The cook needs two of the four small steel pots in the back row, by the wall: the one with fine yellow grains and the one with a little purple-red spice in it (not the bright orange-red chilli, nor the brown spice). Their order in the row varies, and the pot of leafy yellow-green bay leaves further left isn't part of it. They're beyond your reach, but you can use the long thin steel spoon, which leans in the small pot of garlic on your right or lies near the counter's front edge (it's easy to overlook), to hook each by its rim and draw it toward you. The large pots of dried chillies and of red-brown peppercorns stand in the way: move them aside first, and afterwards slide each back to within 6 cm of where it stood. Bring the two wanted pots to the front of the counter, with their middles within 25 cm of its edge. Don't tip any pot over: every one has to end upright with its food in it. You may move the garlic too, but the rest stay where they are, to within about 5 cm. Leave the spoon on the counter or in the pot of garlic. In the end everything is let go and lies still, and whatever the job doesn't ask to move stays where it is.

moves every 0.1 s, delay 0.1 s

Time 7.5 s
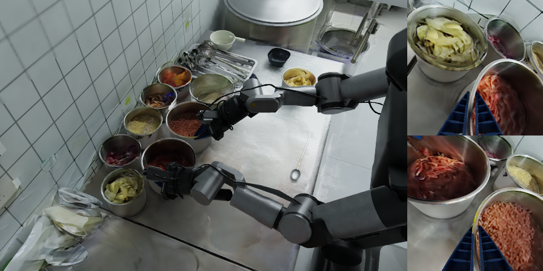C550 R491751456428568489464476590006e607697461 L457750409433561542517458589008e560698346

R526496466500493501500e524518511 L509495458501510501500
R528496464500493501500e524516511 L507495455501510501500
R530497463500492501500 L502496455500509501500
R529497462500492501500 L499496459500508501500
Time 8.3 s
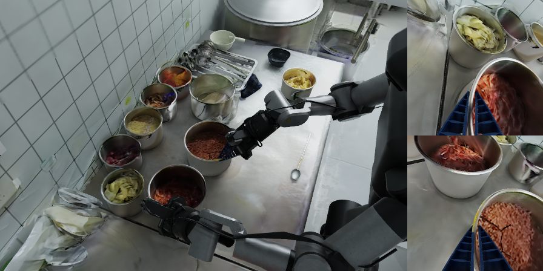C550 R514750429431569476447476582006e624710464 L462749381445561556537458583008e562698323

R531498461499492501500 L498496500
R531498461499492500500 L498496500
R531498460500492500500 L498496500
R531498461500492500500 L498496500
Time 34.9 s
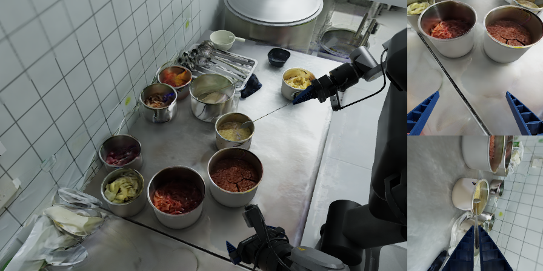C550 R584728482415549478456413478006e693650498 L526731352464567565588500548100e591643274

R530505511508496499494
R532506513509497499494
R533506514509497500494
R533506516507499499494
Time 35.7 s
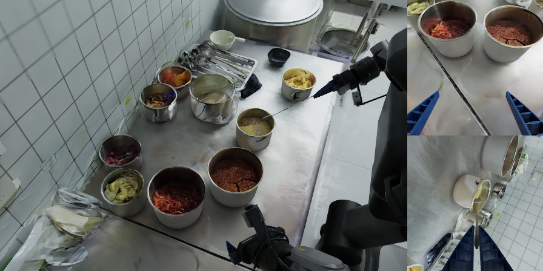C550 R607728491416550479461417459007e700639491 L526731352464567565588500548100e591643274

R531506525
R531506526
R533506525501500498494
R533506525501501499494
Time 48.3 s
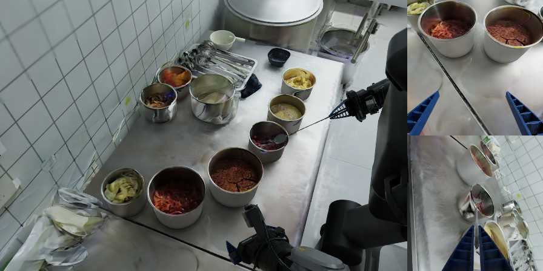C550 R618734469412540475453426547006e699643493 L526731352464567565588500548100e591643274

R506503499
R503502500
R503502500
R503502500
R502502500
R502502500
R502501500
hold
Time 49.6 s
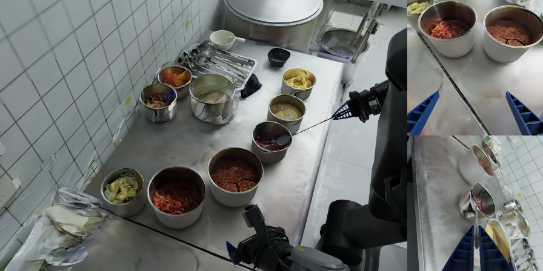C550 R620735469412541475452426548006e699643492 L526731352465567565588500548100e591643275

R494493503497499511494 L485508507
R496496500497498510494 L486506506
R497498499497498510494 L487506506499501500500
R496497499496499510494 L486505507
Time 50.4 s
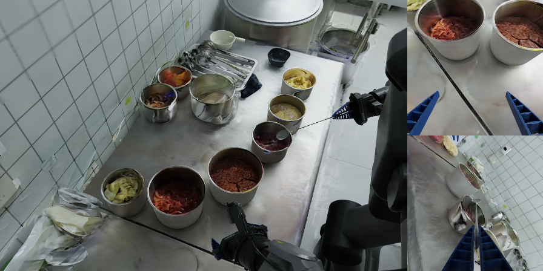C550 R620734467407517467467423555006e704658489 L515738357467571563589500546100e579650279

R480496480490487497494 L474513514
R480496479490487497494 L474513514499502500500
R480496478489487497494 L475514514498502499500
R480496479490487497494 L474513514498502499500
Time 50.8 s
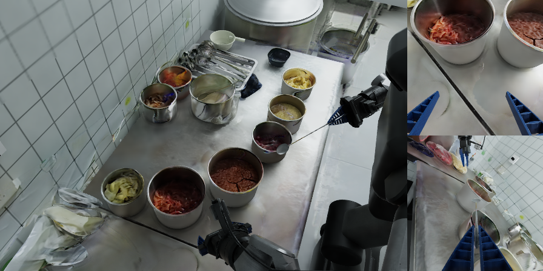C550 R613734459415516449452436560006e697661494 L505744361470573562590500543100e572662284

R480496480490487497494 L475513513498502499500
R480496480490487497494 L476514513
R476504474487486492494 L473516516498502499500
R472511468483484486494 L471518518497502499500
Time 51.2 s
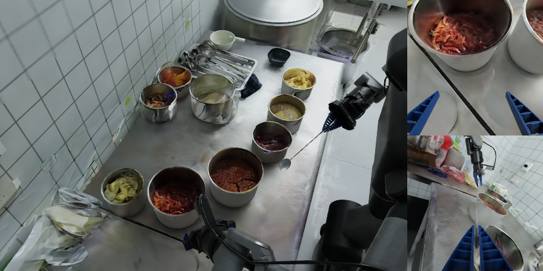C550 R607734450428513432436451559006e689667498 L495751366473575560591500541100e565672293

R477525475487491482494e464525509 L476511520
R484536484493497479494e469516507 L484508520
R493541487495499477494 L489505520
R493539488495500479494 L492504521
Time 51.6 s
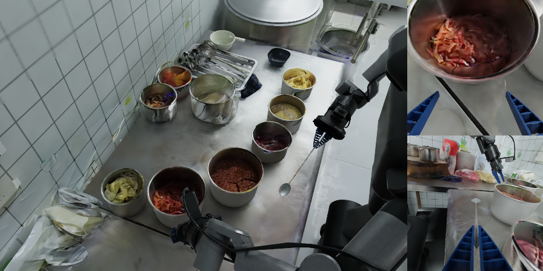C550 R600747441440521423420485558006e678676501 L486755374474576559592500540100e558678304

R495532492499500486494 L492502525500498499500
R496524496502500493494e481506502 L493502529500496499500
R497522499503500496494e482504503 L493500533500495500500
R500525500505499496494 L495500536500494500500
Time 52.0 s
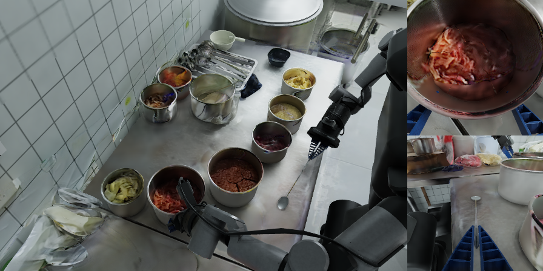C550 R599760439443531423420501560007e671681501 L483757383472577558590499544100e555680312

R498523499505499497494 L495499537500494501500
R498523499505500497494 L494498538500495501500e494505524
R498521500505500497494 L495498538501495501500e495506526
R499520500504500498494e485504500 L494497538501494501500
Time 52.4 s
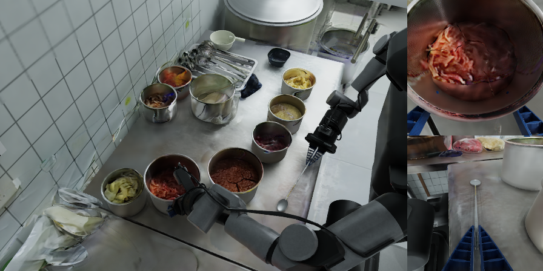C550 R599769438445538425419501559007e668684500 L481757395467577554585500552100e552681320

R499511500502500499520e484500502 L493498536500494501500
R500503499501499499520 L493498537500494501500
R498498500500499501515 L495498530501495500500
R498497500 L497498523501497500500
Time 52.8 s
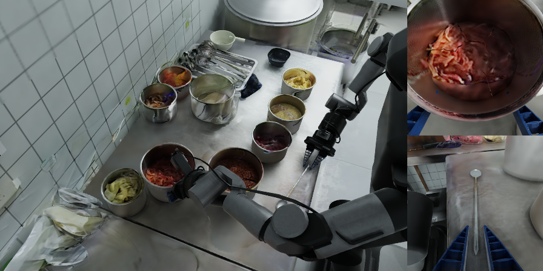C550 R599775439446543427420501560024e664684501 L478757411461577551579500561101e550681332

R498498499 L502492506
R498498499e490497503 L508486496
R498498499e489496503 L515475482
L522468473
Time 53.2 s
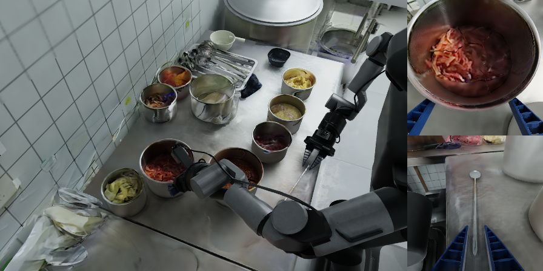C550 R599774438446542427420500559025e662684501 L479752412460576550577499563101e549679331

L534470471499503501500
L544475474499505501500e514488450
L554488478499507500500e518494454
L557494482501508500500
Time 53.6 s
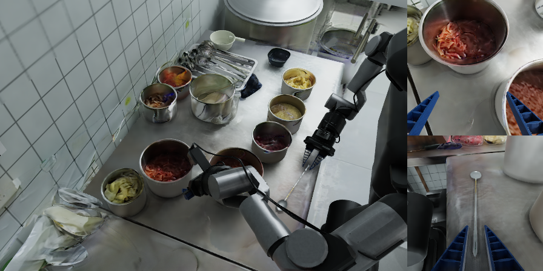C550 R599774438446542427419500559025e661684501 L494740402461577551580500560101e553672311

L560498482500509499500
L559498482500509499500
L559497483500509500500
Re494497502 L560497483500508500500e523490471
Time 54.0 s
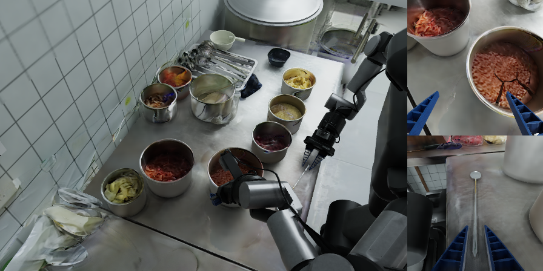C550 R598774438446542427419500559025e661684501 L518739395468576556587500549101e560667296

Re494497502 L553506487500507500500e521500478
L547517489499506499500
L527530497500504499500
L509539504
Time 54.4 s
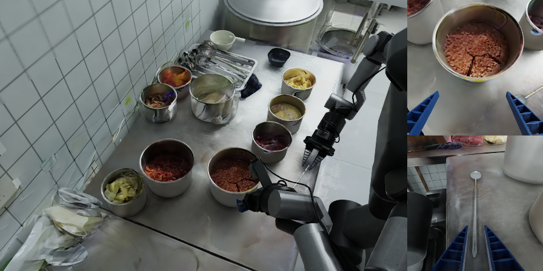C550 R598774438447542427419500559025e660683502 L537742390473576559591501540101e567667289

L501535505
L501525505
L500512503
L501504501
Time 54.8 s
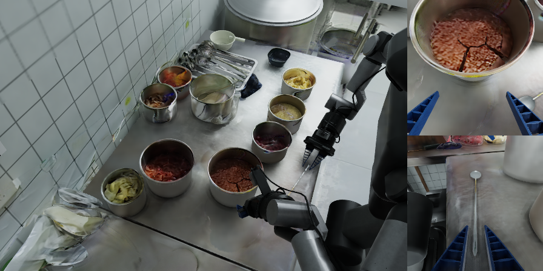C550 R599774438446542427419500559025e660683502 L538754392474576559592500540101e569676291

hold
Le503504499
R500492500 L498501507
R500484500 L496503513e493509512
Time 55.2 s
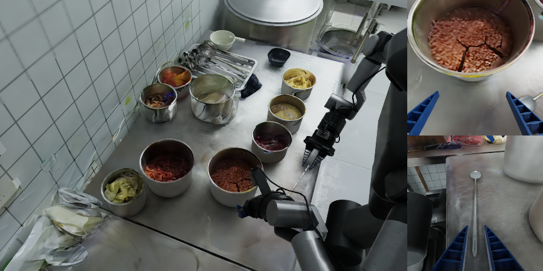C550 R599774439446542427419500559025e660682502 L538755392474576559592500540101e569678292

R500470500500500500535 L493503520
R500459500500501499535 L492503522
R498449500501501500522 L491502525500499501500
R498444500501501500505 L491502526
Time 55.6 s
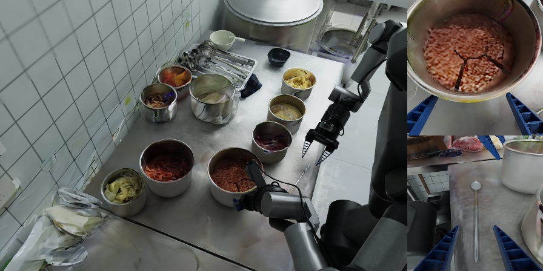C550 R599761439446543427420501560057e663671505 L535756400474576559591500540101e565683298

R498447500501502500500 L489500534502498501500
R499453500 L487498542504497501500
R499467499 L484497545504497502500e497527536
R498477500501501500500 L482497544504497502500e499525537
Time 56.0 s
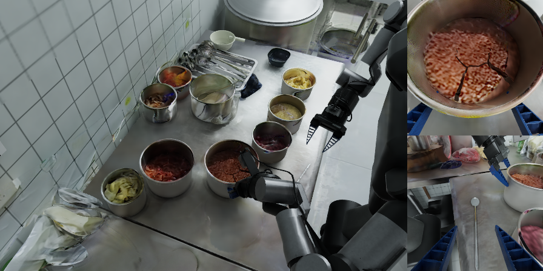C550 R599741439445543429421501561059e668655507 L531757413471575559590500544101e562691309

R499489500 L481496543505496502500
R500496500 L480496542504496502500
L478497541504497502500
L477496541504497503500
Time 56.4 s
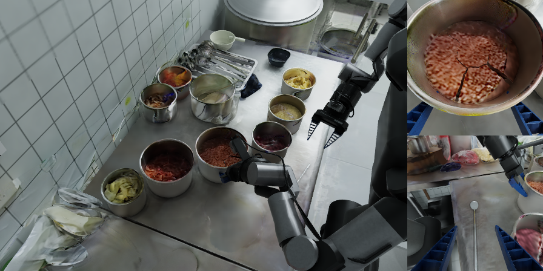C550 R599737439444544429422500562059e670650507 L524757428466572561587500548101e562698323

L475497539504497503500
L474497538504496502500e503507541
L471496536503496502500e504504542
L470496535504496502500
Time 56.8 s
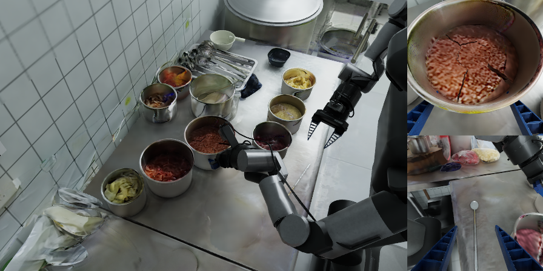C550 R599737439444544429422500562059e670650507 L513757445460567562585500553101e561700341

L469496533504496503500
L469497530503497502500
L476497523503498502500
L483497516502498501500
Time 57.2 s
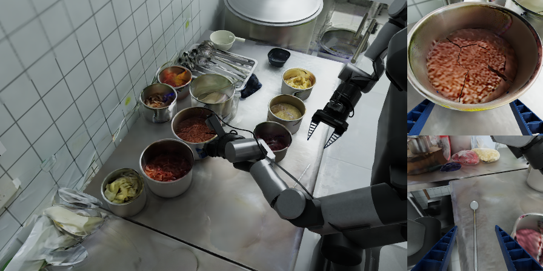C550 R599737439444544429422500562059e670650507 L501757458455563564582500557101e561698356

L497491502
L507483491
L516471476
L522463466
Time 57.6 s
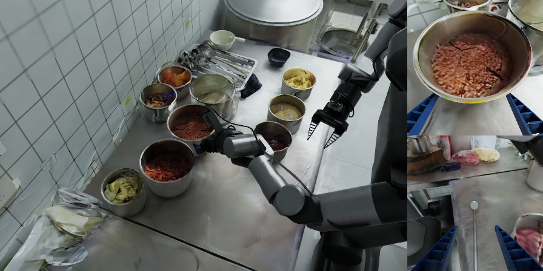C550 R599737439444544429422500562059e670650507 L500751457454562564581500558101e560696354

L514466452501499501500
L507474442500498501500
L499484433499497500500
L496485434500498499500
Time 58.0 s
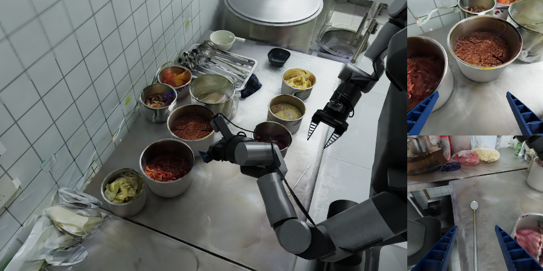C550 R599737439444544429422500562059e670650507 L505738437453562563580501560101e559697332

L494488432500497499500e514494443
L494486433500497500500e519492445
L495488433500496500500
L494487433500497501500
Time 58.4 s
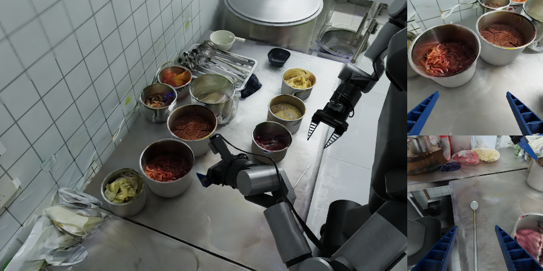C550 R599737439444544429422500562059e670650507 L503733413451562561578500562101e563693311

L495488433500497500500
L494488432499497500500
L495488435499497500500
L495489439499497500500e527464467
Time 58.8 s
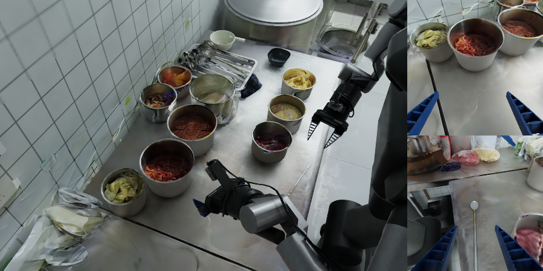C550 R599737439444544429422500562059e670650507 L500727386448561560576500565101e571680290

L497493454e521476479
L497495467
L499498484
L499500494
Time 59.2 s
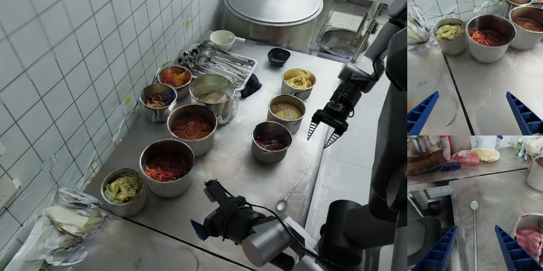C550 R599737439444544429422500562059e670650507 L499723367447562558574500567101e580667280

hold
hold
hold
hold
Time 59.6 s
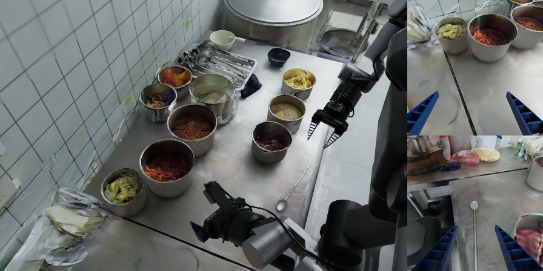C550 R599737439444544429422500562059e670650507 L499723366447562558574500567101e580666279

hold
hold
hold
hold
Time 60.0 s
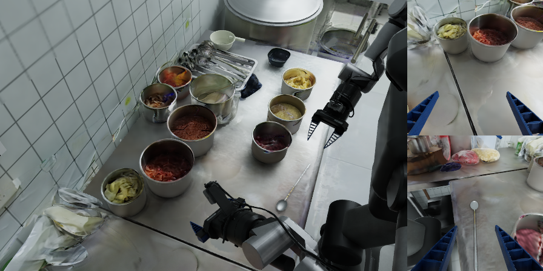C550 R599737439444544429422500562059e670650507 L499723366447562558574500567101e580666279

hold
hold
hold
hold
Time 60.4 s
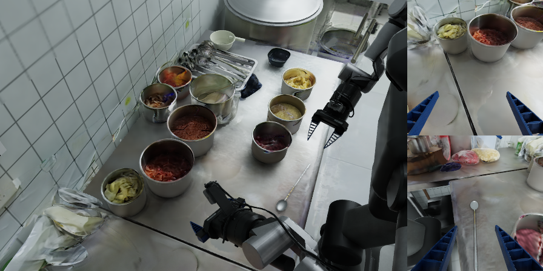C550 R599737439444544429422500562059e670650507 L499723366447562558574500567101e580666279

done
